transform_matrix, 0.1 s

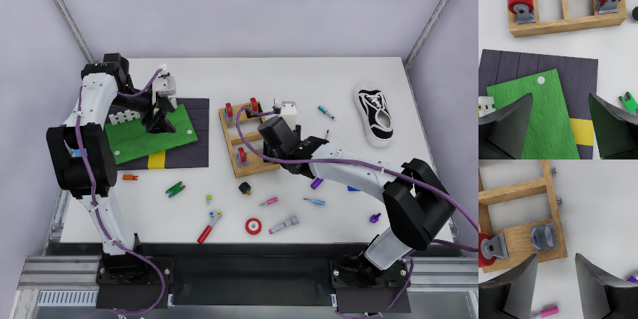R 319 -74 105, 72 7 -69, 5 -100 -5, 45. L 389 222 161, 12 -82 -57, -99 -14 -1, 66. Camera -181 12 955, 48 2 -88, 1 -100 -2
right matrix: 0.689 0.052 0.723 0.319 0.001 -0.998 0.071 -0.074 0.724 -0.048 -0.688 0.105; gripper: 0.045
left matrix: 0.077 -0.990 0.121 0.389 -0.561 -0.144 -0.815 0.222 0.824 -0.006 -0.566 0.161; gripper: 0.066

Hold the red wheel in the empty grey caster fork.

right matrix: 0.804 -0.160 0.572 0.298 -0.179 -0.983 -0.023 -0.114 0.567 -0.084 -0.820 0.089
